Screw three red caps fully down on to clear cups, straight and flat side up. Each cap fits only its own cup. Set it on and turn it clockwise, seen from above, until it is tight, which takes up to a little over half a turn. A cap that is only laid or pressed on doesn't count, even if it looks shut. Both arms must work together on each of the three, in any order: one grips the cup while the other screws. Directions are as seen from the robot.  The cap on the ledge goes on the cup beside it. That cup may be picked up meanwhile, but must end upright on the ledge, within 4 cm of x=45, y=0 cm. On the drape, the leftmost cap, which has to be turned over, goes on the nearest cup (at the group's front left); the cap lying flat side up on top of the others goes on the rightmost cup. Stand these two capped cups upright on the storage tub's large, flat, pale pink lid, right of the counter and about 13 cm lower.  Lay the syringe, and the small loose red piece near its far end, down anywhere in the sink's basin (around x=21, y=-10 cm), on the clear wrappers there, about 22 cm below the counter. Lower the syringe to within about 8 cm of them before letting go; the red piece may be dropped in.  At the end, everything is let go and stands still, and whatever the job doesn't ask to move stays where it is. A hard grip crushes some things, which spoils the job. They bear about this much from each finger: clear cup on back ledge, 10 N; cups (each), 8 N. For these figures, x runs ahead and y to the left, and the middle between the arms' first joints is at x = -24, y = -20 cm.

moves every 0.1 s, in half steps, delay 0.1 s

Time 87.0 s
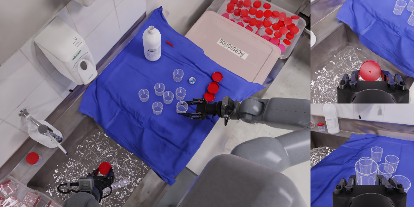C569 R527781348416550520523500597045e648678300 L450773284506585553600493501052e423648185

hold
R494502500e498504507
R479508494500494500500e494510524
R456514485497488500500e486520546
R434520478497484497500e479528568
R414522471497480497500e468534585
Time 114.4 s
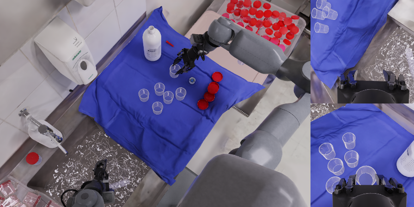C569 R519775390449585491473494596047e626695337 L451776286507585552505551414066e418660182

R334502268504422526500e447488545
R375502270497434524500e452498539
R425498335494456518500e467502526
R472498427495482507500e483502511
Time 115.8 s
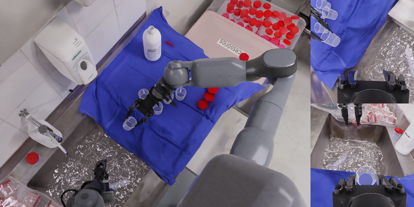C569 R470778327438564455426471561047e605698352 L451776286507585552505551414066e418660182

R449512391482488518500e458552509
R482508455492496506500e484524503
R495502491
R498496501
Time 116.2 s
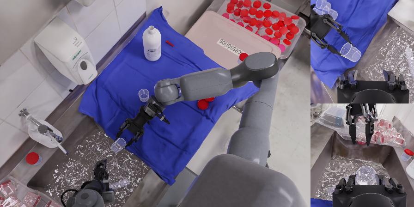C569 R461780309436553445424469558047e597707355 L451776286507585552505551414066e418660182

hold
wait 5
L501500502500498497500e500500500
L510502502501496492500e501498504
L518506506500492484500e499496511
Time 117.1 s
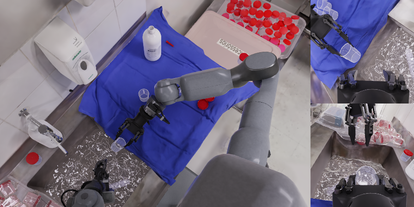C569 R461780309436553445425468558047e597707355 L452776286508585552506552415066e418659183

L523508509497486479500e500496518
L524506516499482474500e501494523
L525506520499478472500e501494526
L519506523501474470500e501494528
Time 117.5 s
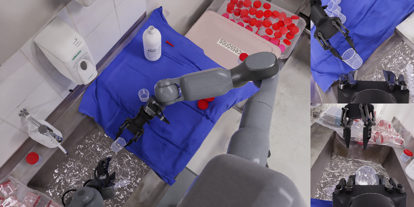C569 R461780309436553445425468558047e597707355 L458776289516583553525549416066e418658186

L513502531502470469500e502494530
L504502533501466470500e502494530
L496502535502466475500e502496530
L490502532502468477500e502496527
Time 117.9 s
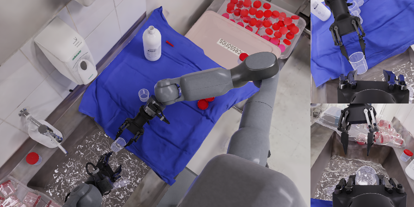C569 R461780309436553445425468558047e597707355 L460776295522578559554541426066e419657192

L484502527500470482500e502496524
L480502525501474486500e503496521
L483504520501480489500e501498517
L488504510500488494500e501500510
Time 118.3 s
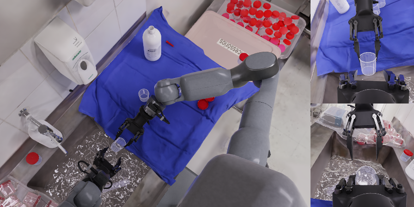C569 R461780309436553445425468558047e597707355 L458776301519574564573533440066e419656197

L494502505e501500504
hold
hold
hold
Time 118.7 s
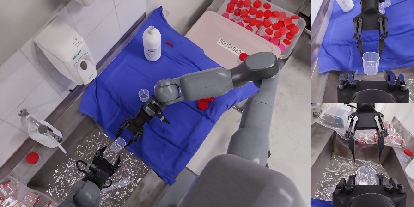C569 R461780309436553445425468558047e597707355 L457777302518574565575532442066e419657198

hold
L506516510500500497495
L513530521499500496495
L510522518
L507516520
L505518522
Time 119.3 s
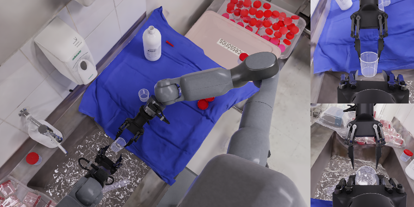C569 R461780309436553445425468558047e597707355 L458781305519574564576530442062e418660203

L507520520
L504514517
L505510515
L503508513
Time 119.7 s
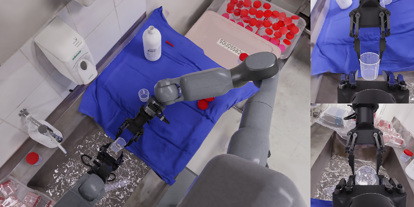C569 R461780309436553445425468558047e597707355 L459785308519574564576530442062e418663208

L503508513
L503508513
L503504510
L502502509
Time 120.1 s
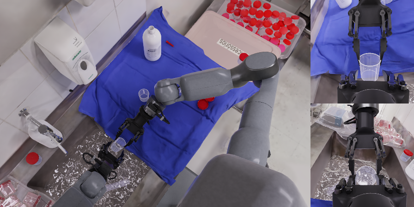C569 R461780309436553445425468558047e597707355 L460787310519574564576530442062e418665210

L502502509
L502500506502500499495
L503498503502500499495
L501498502501500502495
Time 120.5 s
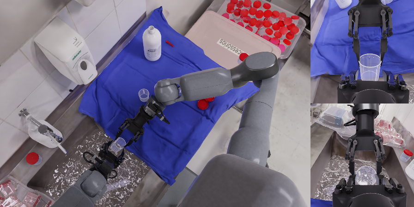C569 R461780309436553445425468558047e597707355 L460788311520574564576530442060e418666211

L500498503501500502495
L503498500500500500495
L503498500500500500495
L502498499500500500495
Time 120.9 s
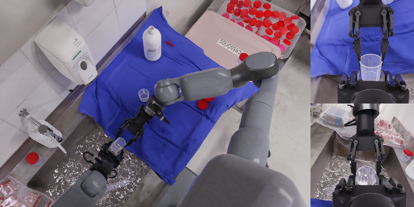C569 R461780309436553445425468558047e597707355 L460788311519574565576531443054e418666211

L500500500500500500495
L500500500500500500495
L498498501500500500495
L498498501500500500495
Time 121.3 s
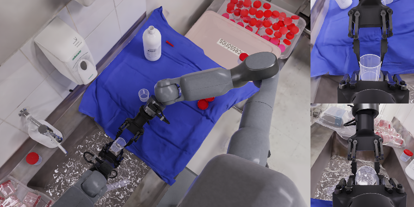C569 R461780309436553445425468558047e597707355 L460788311519574565576531442048e418666211

L498500501500500500495
hold
hold
hold
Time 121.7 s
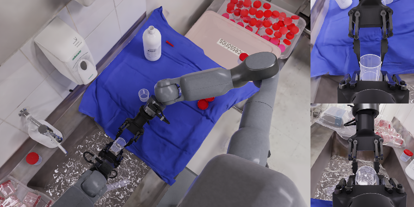C569 R461780309436553445425468558047e597707355 L460788311519574565576531442045e418666211

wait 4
R500502500500500500519
R500502500500500500519
R500500500500500500513
hold
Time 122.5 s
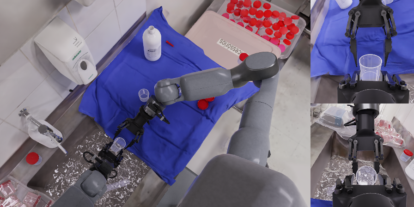C569 R461780309436553445425468558063e597707355 L460788311519574565576531442045e418666211

hold
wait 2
R507492505
R513484510
R518476511
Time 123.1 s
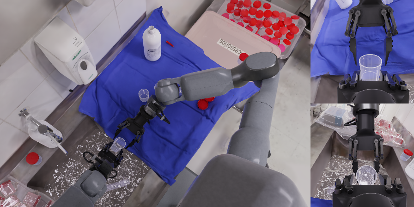C569 R462779309436553445425469558064e598707354 L460788311519574565576531442045e418666211

R518474511
R518474511
R512480508
R505488503
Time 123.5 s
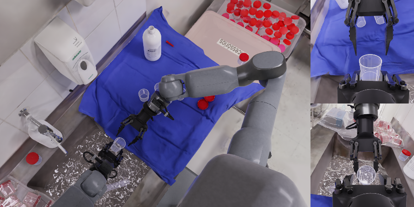C569 R465775312436554445425469558064e601704353 L460788311519574565576531442045e418666211

R502492499
R500494497
R500494497
R500496497
R500496497
R499496498
hold
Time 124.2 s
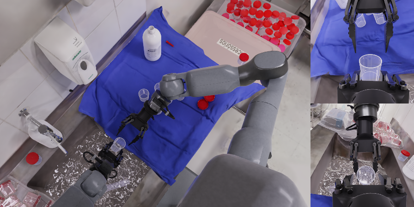C569 R465774312436553445425469558064e602703353 L460788311519574565576531442045e418666211

hold
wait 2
R518508511506498498500e512494495
R567526548518496490500e540476482
R636548597534494479500e575450465
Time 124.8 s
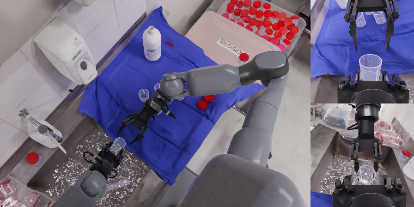C569 R468775313437556446423468555064e605701352 L460788311519574565576531442045e418666211

R699560641548492464500e599424444
R748552664553494452500e605410426
R772528670554498446500e598402414
R776504657549500443500e581402413
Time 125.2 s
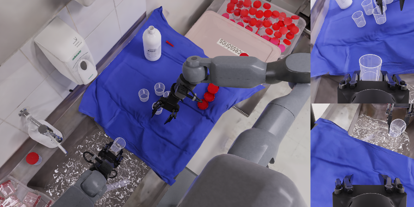C569 R510786340461586466411475538064e621688341 L460788311519574565576531442045e418666211

R734482621538502449500e557420425
R650476574524502466500e532448449
R562486529510502487500e515476477
R515498505
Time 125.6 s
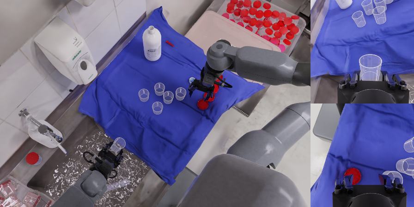C569 R550784361489599487406494535064e632675329 L460788311519574565576531442045e418666211

R503502500
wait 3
R542518540508504491500e497498503
R620546610519508470500e492496509
R646548622520510465500e489496512
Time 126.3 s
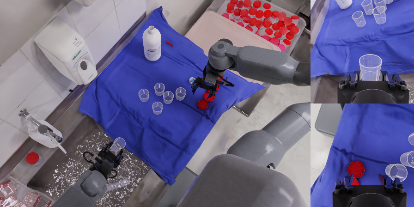C569 R557787368495600493406498535064e632674328 L460788311519574565576531442045e418666211

R582526559510506481500e494498508
R521508509
hold
hold
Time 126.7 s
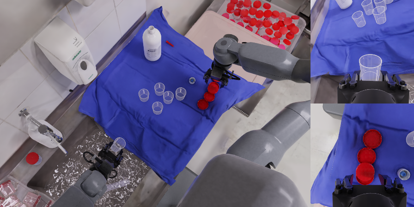C569 R571791379507600499408506538064e631673329 L460788311519574565576531442045e418666211

hold
R503514497
R505524496
R505518493
R502520496
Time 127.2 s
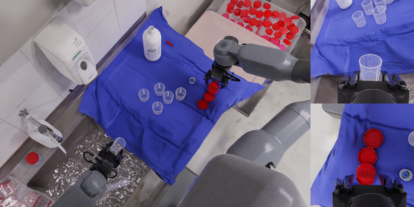C569 R572794379507600500408506539064e630673330 L460788311519574565576531442045e418666211

R500526500
R499532498
R499520498
R499512498
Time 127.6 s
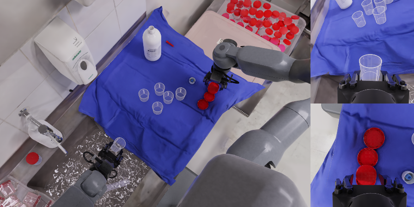C569 R572798379507600500408506539064e630674331 L460788311519574565576531442045e418666211

R500508500
R500506500499500498460
R500502500499500498460
R500502500500500500460
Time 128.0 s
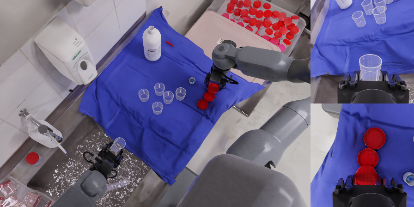C569 R572800379507600499408507539052e629675332 L460788311519574565576531442045e418666211

R498500501500500500460
R498500501500500500460
R500500500500500500460
R500488500
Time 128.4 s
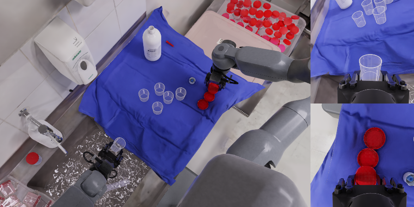C569 R572800379507600499408507539051e629675332 L460788311519574565576531442045e418666211

R500476500
R498468501
R498466501
R497478500
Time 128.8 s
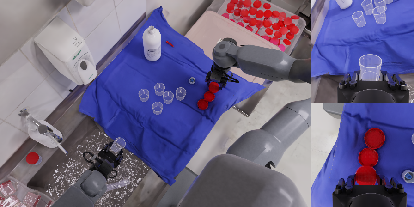C569 R572796379508600499408508539051e630674331 L460788311519574565576531442045e418666211

R497478500
R499472498
R498466501
R498466501
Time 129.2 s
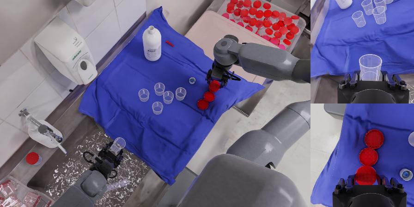C569 R572791379508600499408508539051e631673329 L460788311519574565576531442045e418666211

R497478500
R497490500
R499496498e497490500
Re497490500
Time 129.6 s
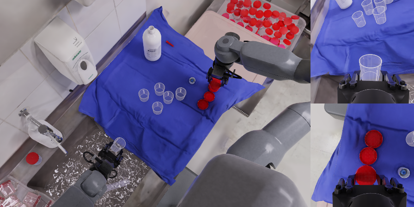C569 R572787379507600499408507539051e632672328 L460788311519574565576531442045e418666211

hold
hold
hold
R485496489501496504490e505500493
R453486464505482512490e520506477
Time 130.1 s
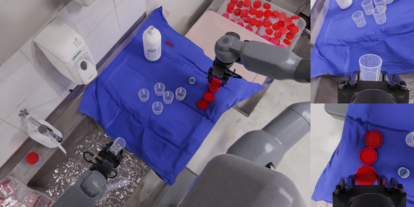C569 R572787379507600499408507539051e632672327 L460788311519574565576531442045e418666211

R417474434508468522490e536518459
R393464412511464528490e542530448
R396462412512466529490e541538449
R424470436510476521490e527530464
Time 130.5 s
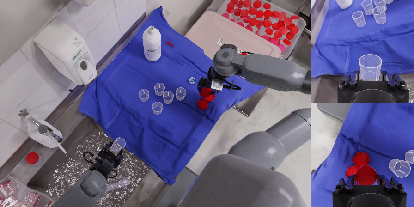C569 R555782365492600505402491518051e637675321 L460788311519574565576531442045e418666211

R468484472505492509490e513514484
R493496495
R503500503
hold
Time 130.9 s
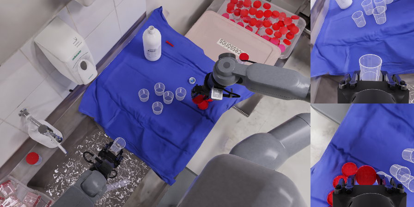C569 R548779359485599507402484510051e641678317 L460788311519574565576531442045e418666211

hold
R491502502501498502490e497504505
R463508503501492507490e491516518
R421514497505484515490e483532536
R382516491507474520490e473546552
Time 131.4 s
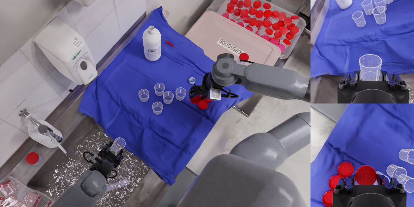C569 R544780360481598508402480507051e639680319 L460788311519574565576531442045e418666211

R347512478508464528490e459554566
R317502464512456532490e444554579
R300488447516448534490e425546588
R292472425519440534490e407532595
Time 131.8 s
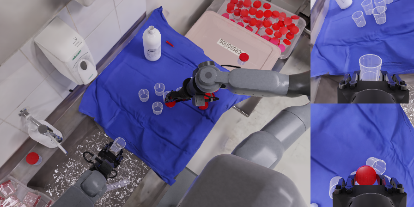C569 R512782356459591508410462480051e631689332 L460788311519574565576531442045e418666211

R298458402523432533490e393512594
R315452382526426530490e381490588
R346456366526422525490e375466578
R374452368534420521490e370434566
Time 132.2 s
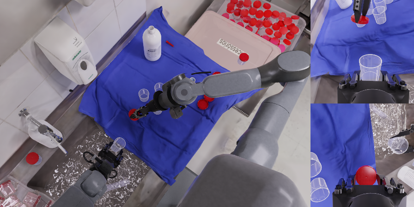C569 R474774336437578497441451436051e611691349 L460788311519574565576531442045e418666211

R411460384539422514490e373410548
R454480400539426506490e386396526
R488496424540432500490e400386506
R511508454539440496490e416384490
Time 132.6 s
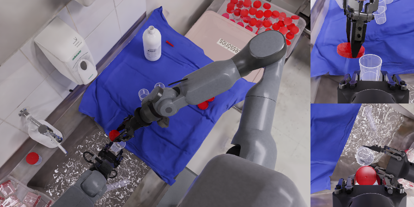C569 R459767313435574481490468406051e588675357 L460788311519574565576531442045e418666211

R530514482538450492490e432390476
R538514504535460489490e448400470
R538512517529468488490e461418467
R532510520522476489490e474438472
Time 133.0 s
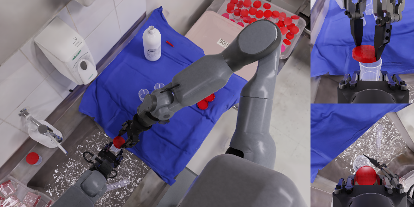C569 R464770309446582480522491403051e576655353 L460788311519574565576531442045e418666211

R521506516515488493490e484462482
R509502511506496498490e492484491
R504502505
hold
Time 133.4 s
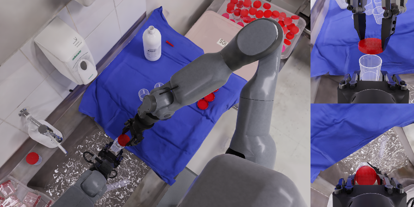C569 R468771312451585482530497405051e573648350 L460788311519574565576531442045e418666211

hold
hold
R493508501
R489514499
R490518498
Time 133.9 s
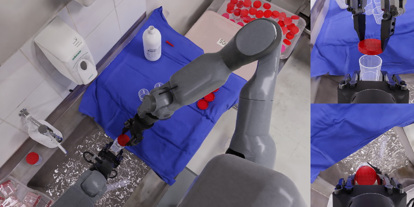C569 R468772312451585482530497405051e572648350 L460788311519574565576531442045e418666211

R490516498
R490516498
R490514498
R492512497
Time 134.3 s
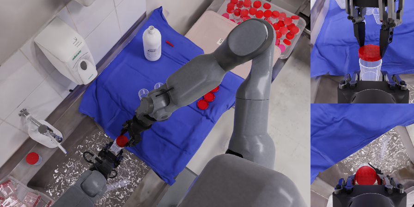C569 R466775312451585482530497405051e568649351 L460788311519574565576531442045e418666211

R493510498
R494506500
R494506500
R493508498
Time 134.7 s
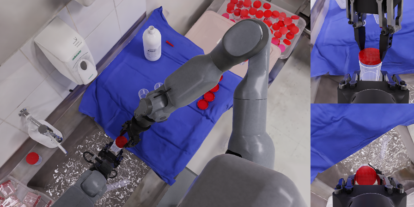C569 R465777311451585482530497405051e565650352 L460788311519574565576531442045e418666211

R493508498
R493508498
R493506498
R496506498
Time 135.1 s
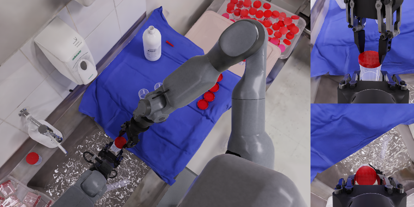C569 R464778311451585482530497405051e563650352 L460788311519574565576531442045e418666211

R496506498
R496506498
R496506498
R497504500488522495490
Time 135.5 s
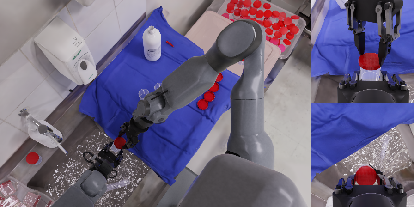C569 R463779311451585482530497405051e562651352 L460788311519574565576531442045e418666211

R497502500477542491490
R497500500474546491490
R500500500474546491490
R500502500474548491490
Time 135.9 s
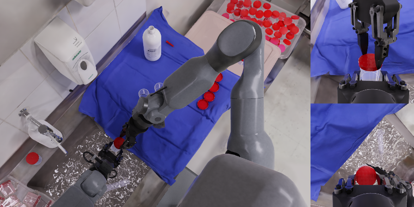C569 R463780310451586482502481402051e563654354 L460788311519574565576531442045e418666211

R498502501474548491490
R500502500472546489490
R498502501472548489490
R498502501474548491490
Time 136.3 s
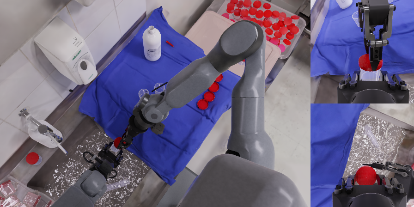C569 R463780310452586482466463413051e565657355 L460788311519574565576531442045e418666211

R498502501474548491490
R498504501472548489490
R501504502474548491490
R500504503474548491490
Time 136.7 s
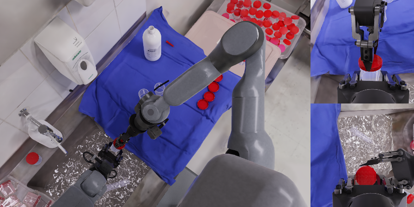C569 R462780310451585482437451440051e567661357 L460788311519574565576531442045e418666211

R501504502472548489490
R501504502472546489490
R500504503472546489490
R500504503472548489490
